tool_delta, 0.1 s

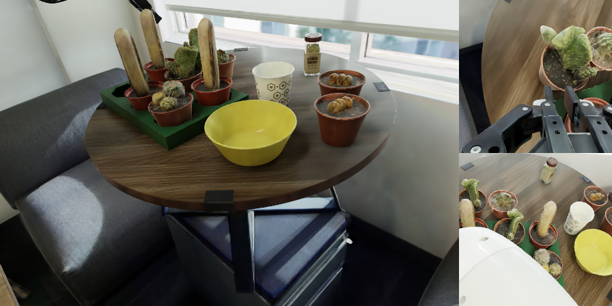R -243 208 985, 59 80 5, 36 -20 -91, 19. Camera 379, -7 59 80, 99 11 0

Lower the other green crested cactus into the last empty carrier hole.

R499498522504501491501
